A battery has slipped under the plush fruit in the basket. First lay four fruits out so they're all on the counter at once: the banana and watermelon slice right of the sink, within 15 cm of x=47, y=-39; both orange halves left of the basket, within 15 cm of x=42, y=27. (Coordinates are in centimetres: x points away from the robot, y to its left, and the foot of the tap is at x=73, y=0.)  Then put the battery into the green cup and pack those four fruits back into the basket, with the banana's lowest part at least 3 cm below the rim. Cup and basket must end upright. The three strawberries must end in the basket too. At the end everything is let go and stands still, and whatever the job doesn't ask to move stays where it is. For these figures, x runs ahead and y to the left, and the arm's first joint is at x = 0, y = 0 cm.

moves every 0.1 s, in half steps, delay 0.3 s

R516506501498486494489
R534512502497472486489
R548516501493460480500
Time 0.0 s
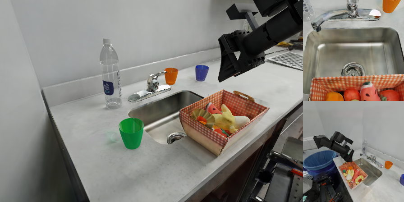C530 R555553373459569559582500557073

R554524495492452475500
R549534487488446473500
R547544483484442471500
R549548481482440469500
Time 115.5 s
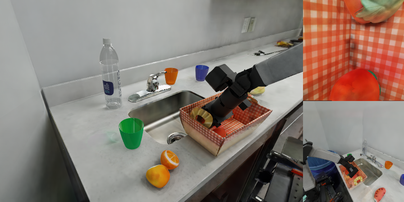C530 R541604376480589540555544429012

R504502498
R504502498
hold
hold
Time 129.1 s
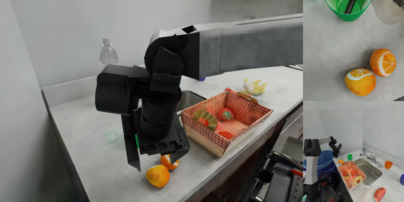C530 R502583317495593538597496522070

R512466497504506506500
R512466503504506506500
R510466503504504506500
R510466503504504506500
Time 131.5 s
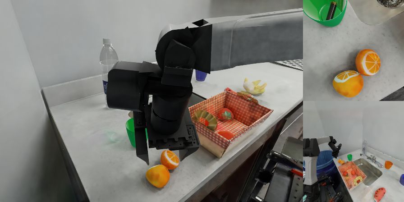C530 R507581320500592540599495510070

R483562515502504506500
R481556509501502508500
R481550509502502506500
R481536509502502506500
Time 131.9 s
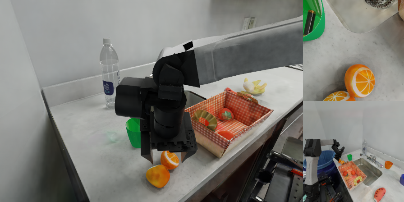C530 R510591327506591540600493502070

R486534507
R496536506
R502538506
R506540504
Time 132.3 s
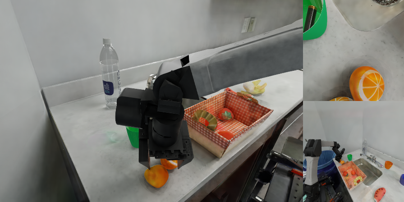C530 R508597327503591541600496502070

R512542503498500494500
R514544503499500492500
R516538503499500492500
R512530501499500492495
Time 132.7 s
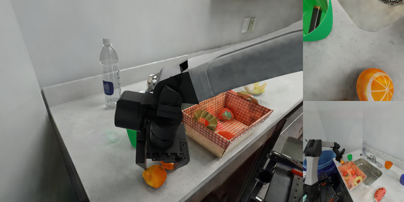C530 R506599328500591541600500501070

R512522501499500492495
R512518503499500492490
R514518503497500492490
R514516501499500492495
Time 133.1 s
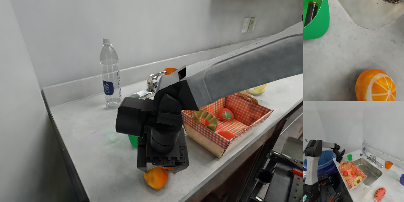C530 R506602328500591542600499501067

R516516499497500492490
R514512499499500492490
R514510499499500492490
R516510497497500492490
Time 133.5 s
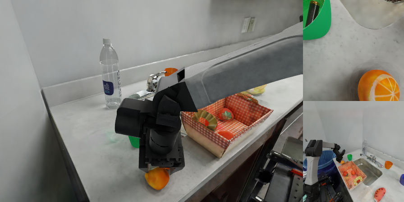C530 R505603328500591542600500501055

R516508497499500492495
R516508497499498492490
R516508497499498492495
R516506497499498492495
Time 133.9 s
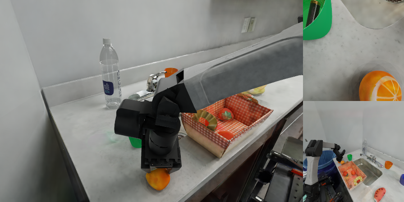C530 R505603328499591542600500501041

R514506497499498492495
R514506497499498492505
R514506497498498494500
R514506497498498494500
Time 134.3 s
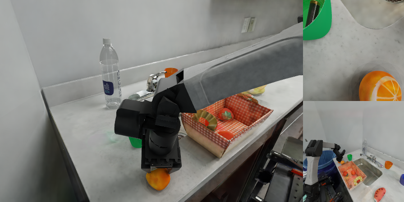C530 R505603328500591542600500501040

R514506497498498494500
R514506497498498494500
R514506497498498494500
R512506497498498494500
R512506497498500494500
R512506497498500494500
R512506497498500494500
R512506497498498494500
R512504497498498494500
R512504497498500494500
R508460499498500498500
R504414500500500500500
R519378511
R516350527501498512500
R501332544502500530500
R473350540505500542500
R469338542509500549500
